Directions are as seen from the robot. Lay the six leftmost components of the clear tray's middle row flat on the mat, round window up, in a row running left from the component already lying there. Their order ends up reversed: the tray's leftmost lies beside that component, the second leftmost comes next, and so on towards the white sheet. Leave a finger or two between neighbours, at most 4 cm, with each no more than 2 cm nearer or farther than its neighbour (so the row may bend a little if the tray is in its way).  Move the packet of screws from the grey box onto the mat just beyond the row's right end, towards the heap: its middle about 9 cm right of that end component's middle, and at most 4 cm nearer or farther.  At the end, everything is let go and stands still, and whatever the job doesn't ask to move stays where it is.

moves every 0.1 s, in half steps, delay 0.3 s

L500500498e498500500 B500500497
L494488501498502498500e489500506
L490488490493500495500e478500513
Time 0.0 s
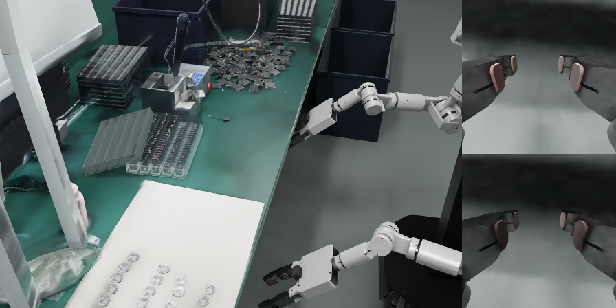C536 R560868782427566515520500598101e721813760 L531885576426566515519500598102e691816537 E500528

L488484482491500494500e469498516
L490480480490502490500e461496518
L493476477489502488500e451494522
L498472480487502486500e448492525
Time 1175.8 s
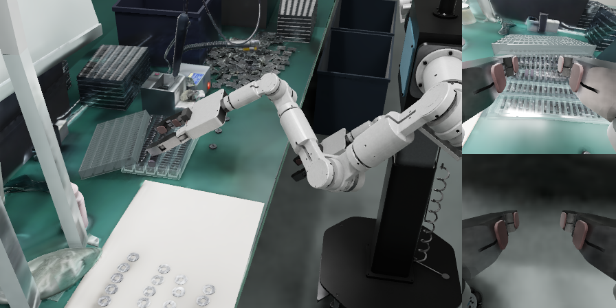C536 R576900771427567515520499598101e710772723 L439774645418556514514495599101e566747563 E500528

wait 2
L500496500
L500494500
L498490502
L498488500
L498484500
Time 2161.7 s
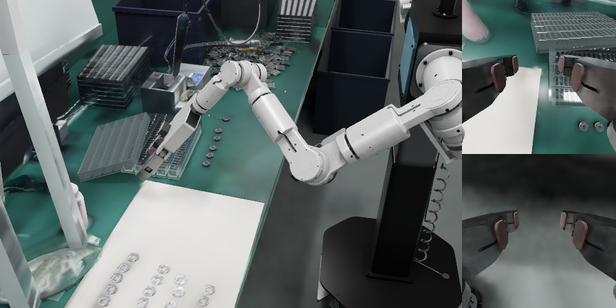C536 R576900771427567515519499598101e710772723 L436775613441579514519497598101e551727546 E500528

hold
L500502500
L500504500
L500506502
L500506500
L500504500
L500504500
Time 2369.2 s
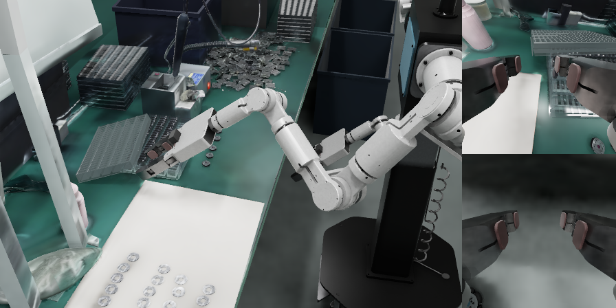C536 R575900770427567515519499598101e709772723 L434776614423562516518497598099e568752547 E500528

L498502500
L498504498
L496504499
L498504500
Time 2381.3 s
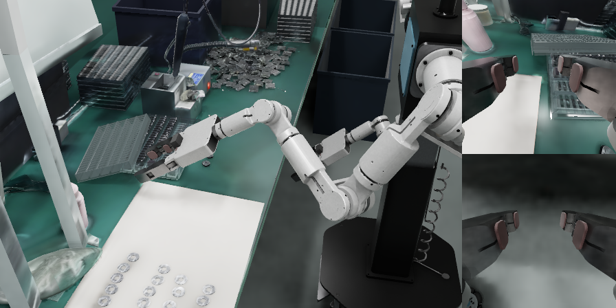C536 R576900770427567515519499598101e709772723 L434777613419556517519497598101e573758544 E500528

hold
hold
L498500500
L496502503
L496502503
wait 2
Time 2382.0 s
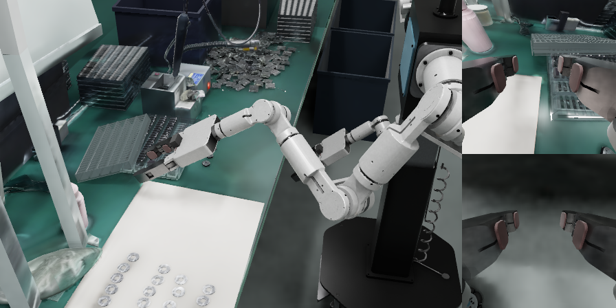C536 R576900770427567515519499598101e709772723 L433777613419556517519497598101e573757544 E500528

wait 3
L498502498
L497504496
L497504496
hold
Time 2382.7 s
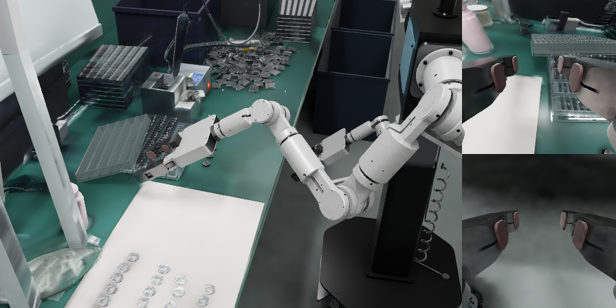C536 R576900770427567515519499598101e709772723 L432777613419556517519497598101e573757544 E500528

L498502498
hold
hold
hold
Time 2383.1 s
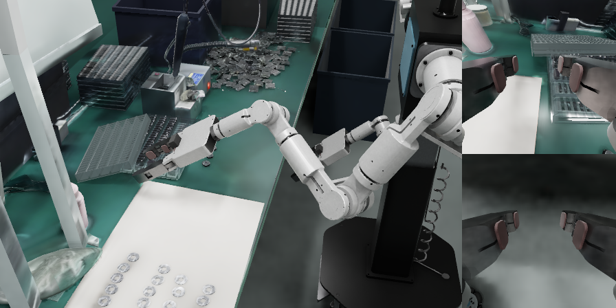C536 R576900770427567515519499598101e709772723 L432777613419556518519497598101e573757544 E500528

hold
L504500499
L506500499
L504500499
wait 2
L498502498
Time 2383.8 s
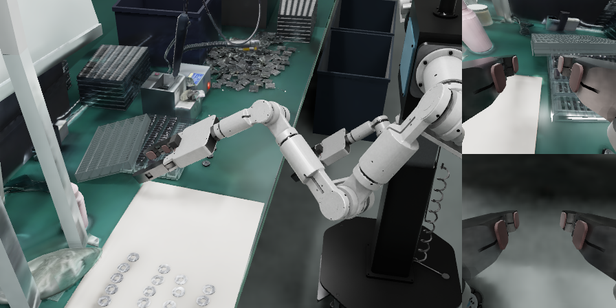C536 R576900770427567515519499598101e709772723 L433777613419556517519497598101e573757544 E500528

L496504499
L496502501
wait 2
L502500500
L504498499
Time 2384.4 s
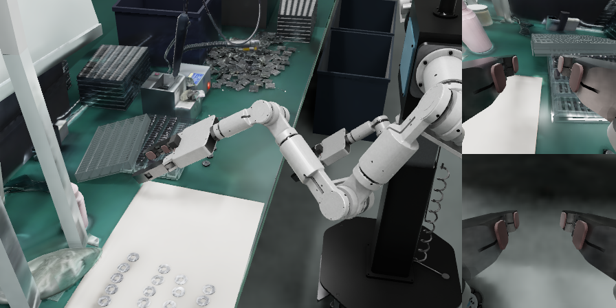C536 R576900770427567515520499598101e709772723 L432778613419556517519497598101e573757544 E500528

hold
hold
L500502500
L498504500
L498504500
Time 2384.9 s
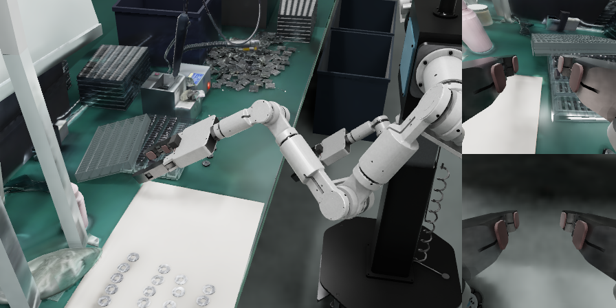C536 R576900770427567515520499598101e709772723 L433778613419556517519497598101e573757544 E500528

hold
hold
L502498500
L504498499
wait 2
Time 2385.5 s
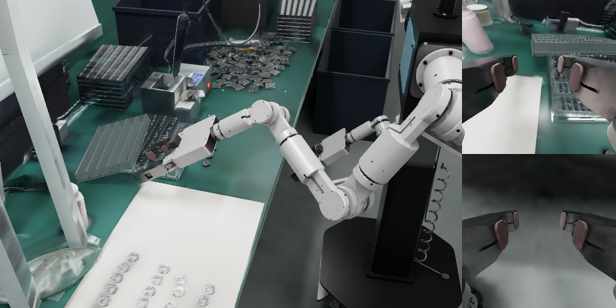C536 R576900770427567515520499598101e710772723 L433778613419556517519497598101e573757544 E500528

L498502500
L496504501
hold
hold
hold
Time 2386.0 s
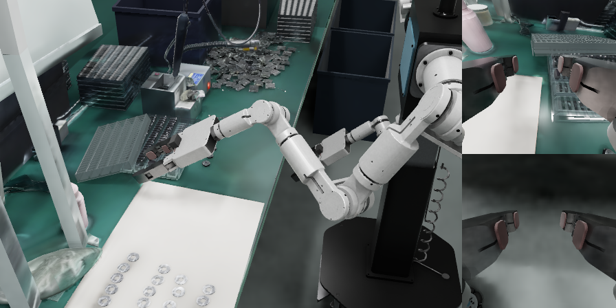C536 R576900770427567515520499598101e710772723 L432778613419556517519497598101e573757544 E500528

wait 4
L498496500
L498490500
L500488500
L500488500500500498500
L503488504499500494500
L507488507498500492500
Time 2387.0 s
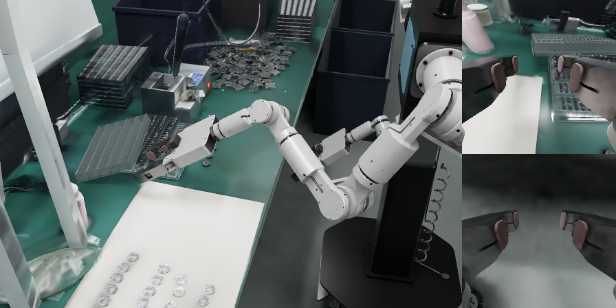C536 R576900770427567515520499598101e710772723 L433777612420557517519497598101e571756544 E500528

L506488509498500492500
L501492506499500494500
L501494504501500496500
L503496504501500494500
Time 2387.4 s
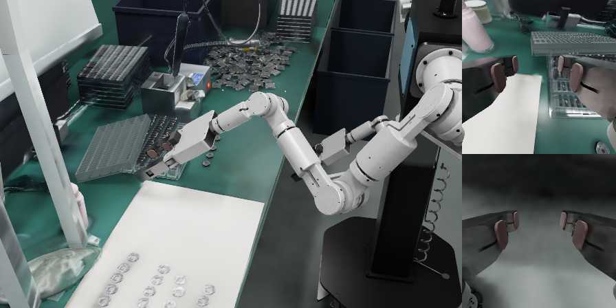C536 R576900770427567515520499598101e710772723 L434776614423561516519497598101e569753546 E500528

L501496504
L498496502
hold
hold
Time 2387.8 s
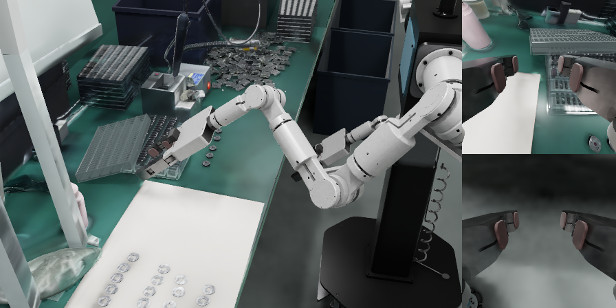C536 R576900770427567515520499598101e710772723 L434775614425564516519497598101e567751548 E500528

hold
L501500496500500502500
L501502494501500506500
L503506493
L505506493501500504500
L501502494
L501506496
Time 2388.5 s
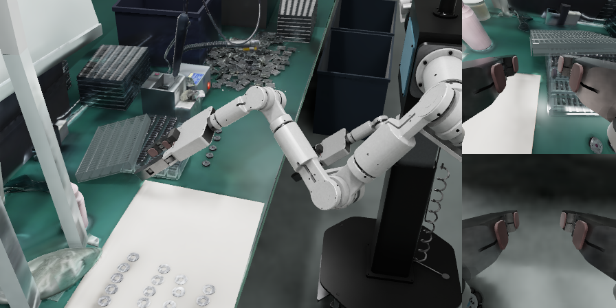C536 R576900771427567515520499598101e710772723 L435776613423562517519497598101e568752547 E500528

L499506496
L499506496
L500504498
L500504500
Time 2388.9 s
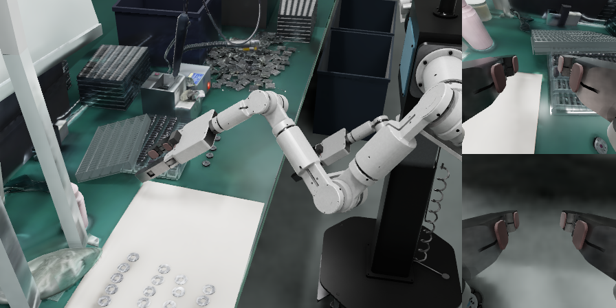C536 R576900771427567515520499598101e710772723 L435776612423561517519497598101e569754546 E500528

L500506500
L500506500
L500504500
L498504500
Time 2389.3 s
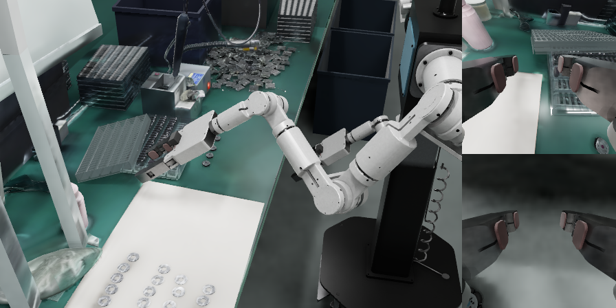C536 R576900771427567515520499598101e710772723 L435777613423561517519497598101e569754545 E500528

L498506500
L500506500
L500506498
L500504500
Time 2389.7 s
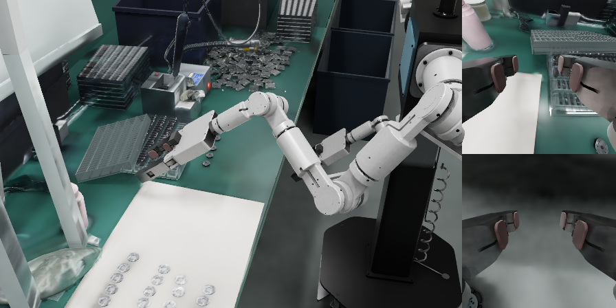C536 R576900771427567515520499598101e710772723 L434777613423561517519496598101e569754545 E500528

hold
hold
hold
hold
